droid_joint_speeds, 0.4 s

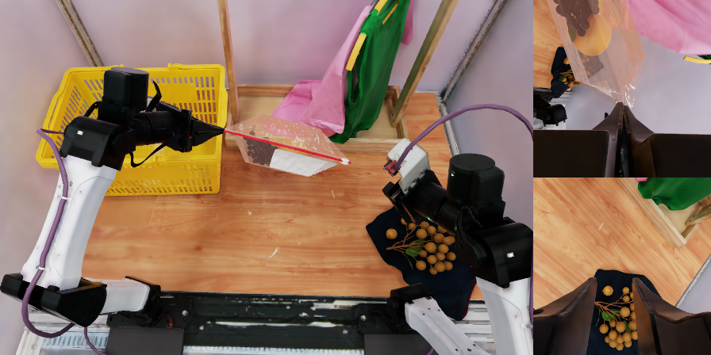R joints 15 44 76 -64 -12 -32, 187 -237 331, 73 42 -53, 64 -69 34, 35. L joints -16 75 97 -62 24 -88, 283 120 390, 56 -58 -59, 60 -20 77, 2. Camera -167 0 971, 51 3 -86, 3 -100 -1

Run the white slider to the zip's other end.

[0.01, 0.01, 0.00, -0.02, -0.01, 0.01, 0.60, 0.34, -0.05, 0.14, -0.01, 0.14, 0.08, 1.00]
